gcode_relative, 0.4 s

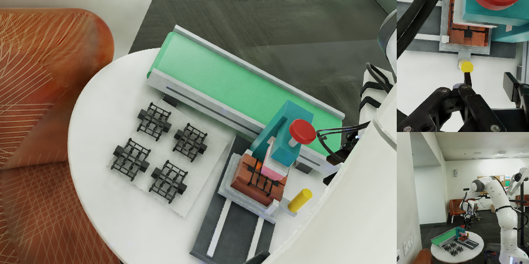R 345 -448 137, 21 13 -97, 83 -54 10, 44. Camera 0 197 702, 52 -50 -69, -30 -86 40

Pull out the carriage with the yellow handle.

G91 G1 X4.8 Y-2.9 Z-9.8 A0.2 B0.5 C-2.4 S43.8
